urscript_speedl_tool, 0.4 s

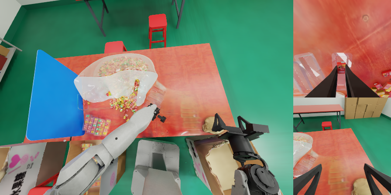R 326 454 42, 13 40 91, 99 0 -15, 89. L -10 800 103, 0 100 0, -54 -1 -84, 15. Base. Head 15 60. Camera 840, -8 95 30, 100 8 0

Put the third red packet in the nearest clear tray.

speedl(in_tool([0.000, 0.000, 0.000, 0.00, 0.00, 0.00]), a=5) # right
rq_move(2) # right
speedl(in_tool([-0.001, -0.006, 0.000, 0.02, 0.00, 0.01]), a=5) # left
rq_move(220) # left
set_base([0.000, 0.000, 0.000])
set_head([0.00, 0.00])
